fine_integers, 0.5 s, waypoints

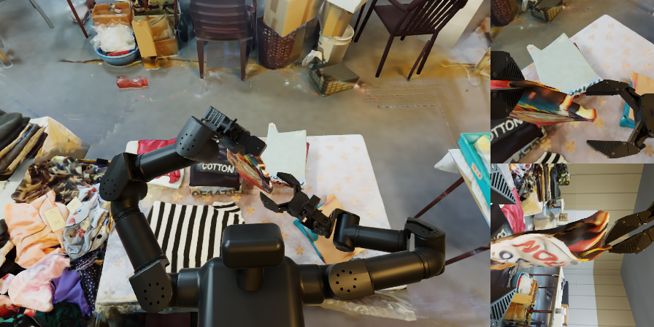R 388 -89 272, 68 73 0, 73 -68 1, 101. L 447 -20 421, 34 -32 -88, -65 60 -47, 9. Camera -132 26 1276, 52 -3 -86, -5 -100 1
38843,-8870,27192,-17295,-7639,-17403,10110,44664,-2008,42150,-11500,26355,-6545,916

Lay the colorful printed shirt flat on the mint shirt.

38946,-8657,27139,-17285,-7644,-17386,2314,44656,-2015,42163,-11477,26358,-6553,0
